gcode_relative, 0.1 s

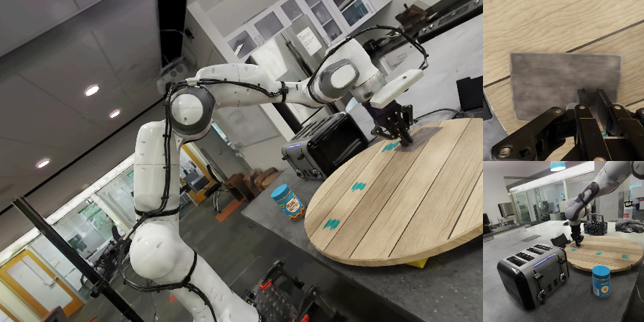R 695 -134 71, -2 -5 -100, -96 29 0, 15. Camera 112 -680 432, 27 95 -15, 72 -30 -62

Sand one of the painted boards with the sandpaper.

G91 G1 X2.9 Y0.2 Z0.0 A-0.2 B-0.2 C-0.1 S14.5
